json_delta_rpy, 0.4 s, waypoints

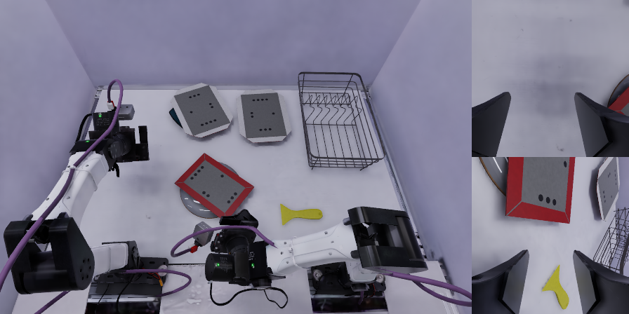R 128 3 91, 84 27 -47, 54 -29 79, 50. L 318 339 132, 64 6 -77, 9 -100 0, 74. Camera -129 14 855, 52 1 -85, 3 -100 1

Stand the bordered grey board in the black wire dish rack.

{"right": {"position": {"x": -2.1, "y": 53.6, "z": 14.8}, "rotation": {"roll": -17.6, "pitch": -15.4, "yaw": 17.6}}, "left": {"position": {"x": 0.0, "y": 0.0, "z": 0.1}, "grip": 0.85}}
